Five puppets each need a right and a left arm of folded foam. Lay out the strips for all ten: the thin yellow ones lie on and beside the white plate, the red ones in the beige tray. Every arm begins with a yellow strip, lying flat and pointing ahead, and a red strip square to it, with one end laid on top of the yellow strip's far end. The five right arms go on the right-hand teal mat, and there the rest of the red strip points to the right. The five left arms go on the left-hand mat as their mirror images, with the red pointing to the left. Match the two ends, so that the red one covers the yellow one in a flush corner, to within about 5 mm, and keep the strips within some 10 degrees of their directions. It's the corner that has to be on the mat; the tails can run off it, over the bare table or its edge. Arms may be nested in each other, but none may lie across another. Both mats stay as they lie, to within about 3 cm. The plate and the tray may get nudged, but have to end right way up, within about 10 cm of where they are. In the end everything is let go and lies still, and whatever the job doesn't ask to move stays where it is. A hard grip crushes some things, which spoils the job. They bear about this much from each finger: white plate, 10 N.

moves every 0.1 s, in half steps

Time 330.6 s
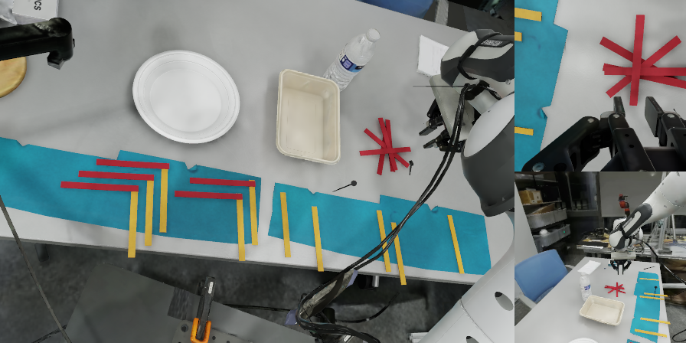C561 R661686364499600501478499597027e595563282

R498510511498510499500
R497510513497508497500
R498510509497506497500
R500510506497506497500
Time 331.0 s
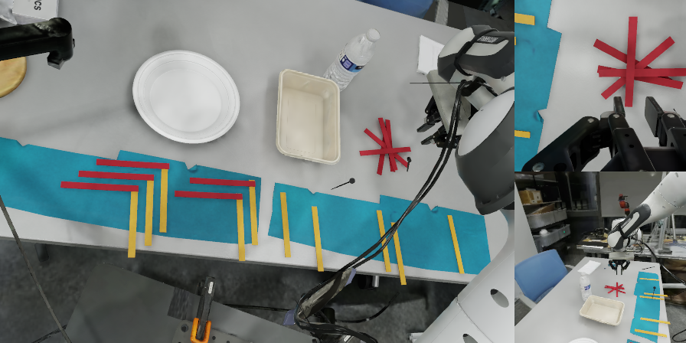C561 R659686366499600501479499598027e594564282

R503510500
R505510497
R507510495
R505510497
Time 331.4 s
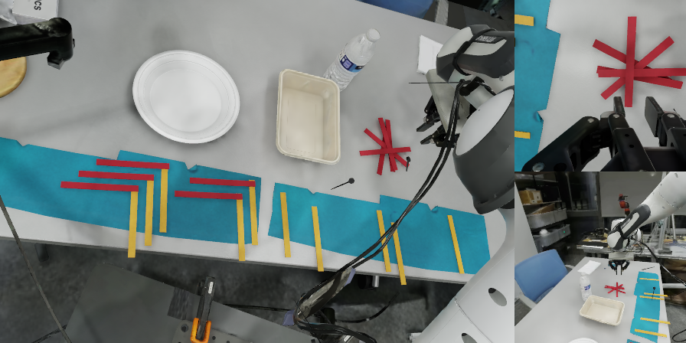C561 R659686366500600501480499598027e594564283

R504508498
R503506500
hold
hold
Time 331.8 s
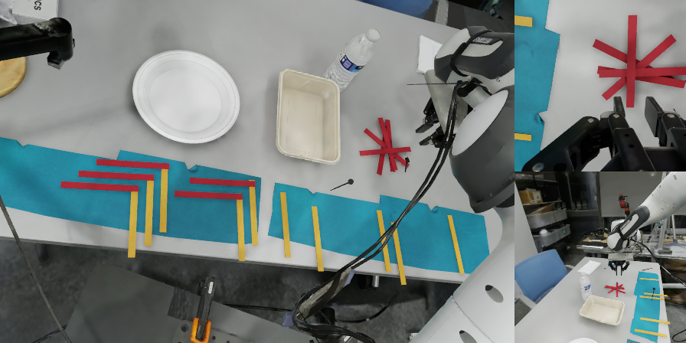C561 R660688366500600500482500598027e594565283

hold
hold
hold
hold
hold
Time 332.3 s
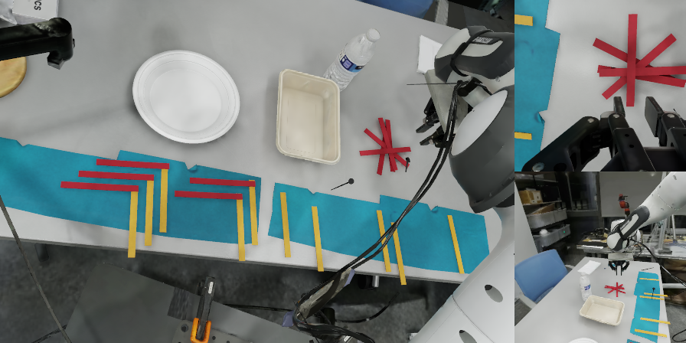C561 R660687366500600500482500598027e594565283

R487512499
R476526500
R459546501
R446560504
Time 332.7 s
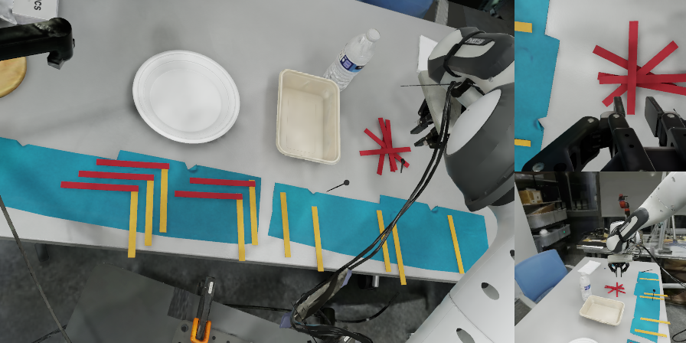C561 R657691366500600498482502598027e593566284

R444570504
R444574507
R452574506
R462570507506500500500
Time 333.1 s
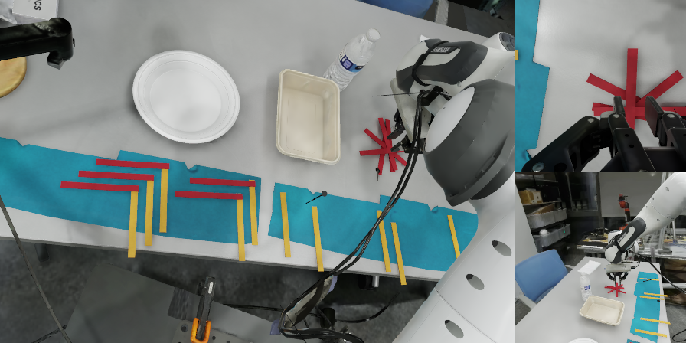C561 R649701366500600497481503598027e591569287

R473556506506500500500
R485548505507500501500
R492540506508502499500
R495534509508502499500
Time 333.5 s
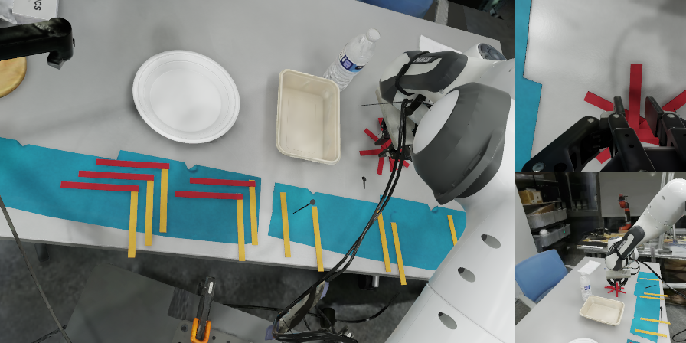C561 R646709365500600496481503598027e591573289

R496530510508502499500
R495526512507502501500
R497520513507502501500
R498518514507502501500
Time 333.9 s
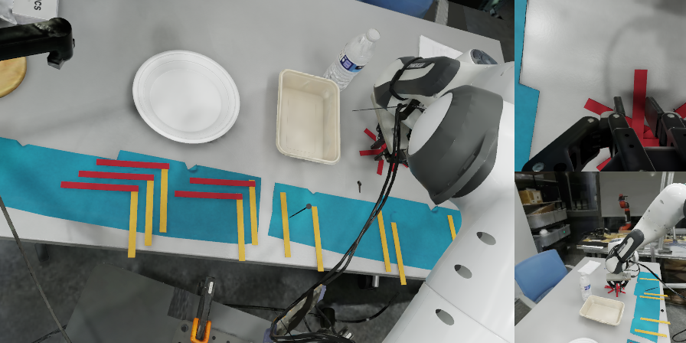C561 R646712365500600496481504598027e591575290

R500516516508502499500
R500514516508502499500
R500514516508502499500
R498512514507502501500
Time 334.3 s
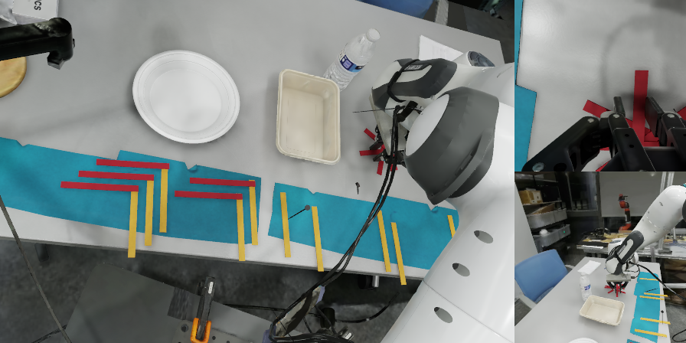C561 R646714365500600496481504598027e591576290

R498510514507502501500
R498510514507502501500
R498508514507502501500
R498508514507502501500
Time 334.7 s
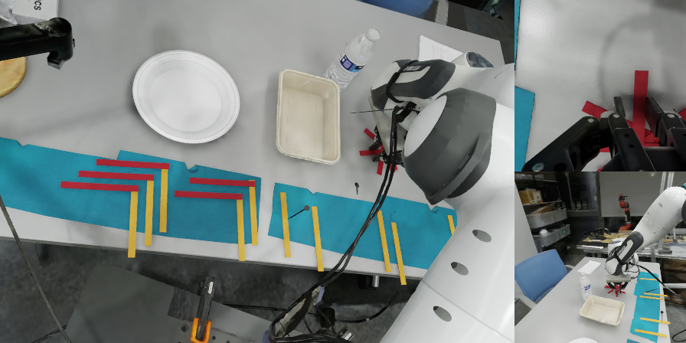C561 R646714365500600496481504598027e592577290

R498508514507502501500
R497508513507502501500
R497508513507502501500
R498506511507502501500
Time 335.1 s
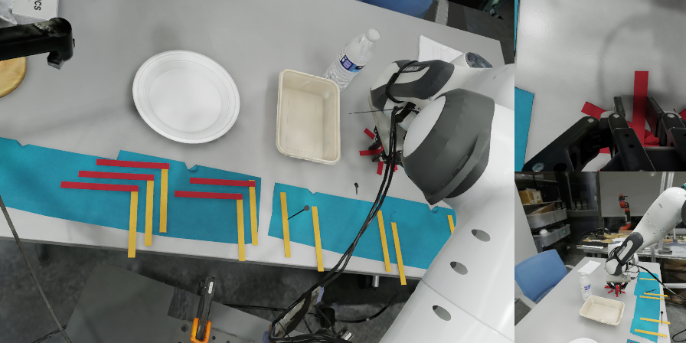C561 R646715365500600496481504598027e592577290

R498506511509502502500
R497504513509502502500
R498504511507502501500
R499504504
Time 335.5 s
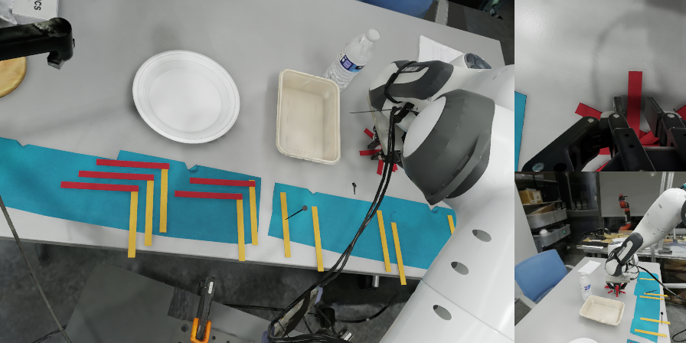C561 R646715367500600499481502598027e592578290

R499502502
hold
hold
hold
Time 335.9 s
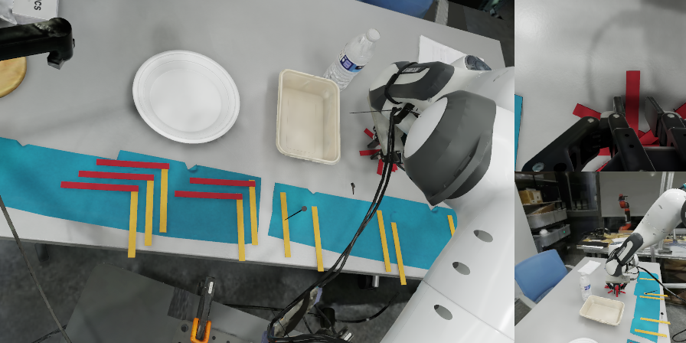C561 R646716367500600500482500598027e592578290

R498498496
R498498496
R498498496
R500496497
R500496497
R500498497500498500473
R501500498500498500473
R500500497500500500476
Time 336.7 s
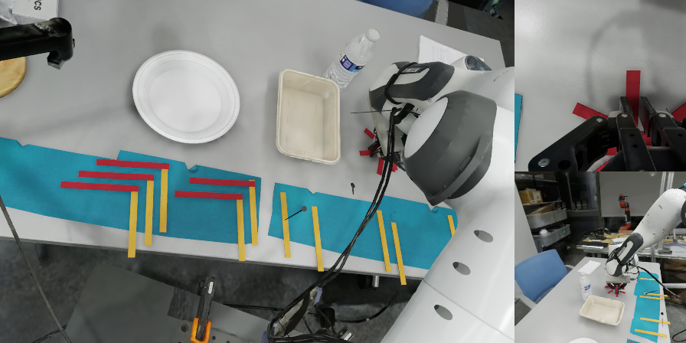C561 R646716367500600500481500598013e592578290

R500502497499500502486
R498502499500500500489
R498502499500500500489
R498502499500500500489
hold
R498480499
R498458499
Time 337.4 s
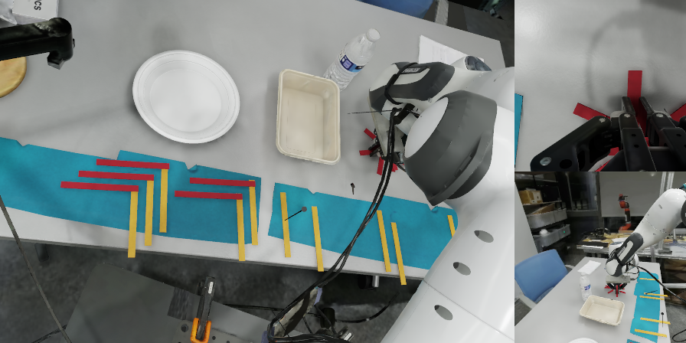C561 R646715367500600500481500598012e592577290

R492414493
R484374488499502502490
R460372470499504502490
R434384451496506502490
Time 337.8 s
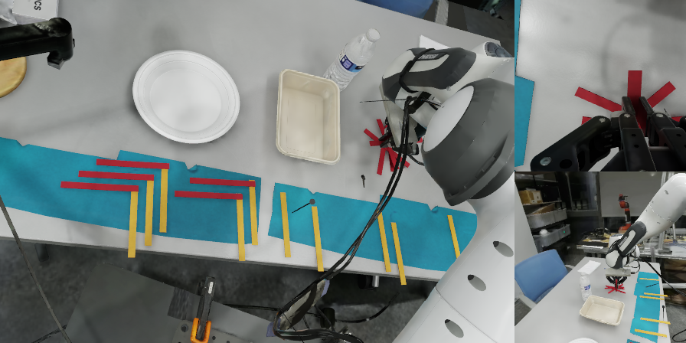C561 R645702367501600503482497598011e590568287

R413422435493506502490
R404454427493508502490
R406476428494510500490
R415486431497510497490
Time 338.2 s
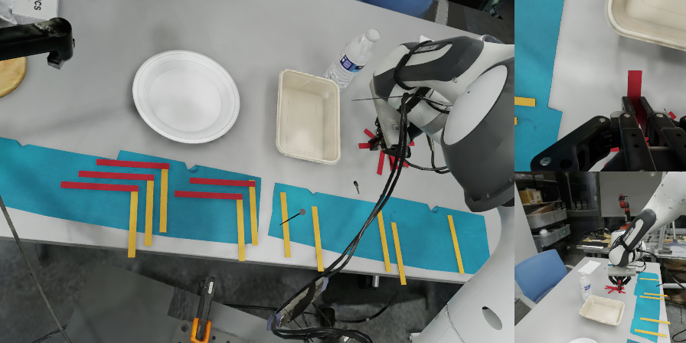C561 R631696359498600500483499599011e584555282

R420488433498510496490
R423486436498510496490
R425482440498510496490
R425480443500510497490
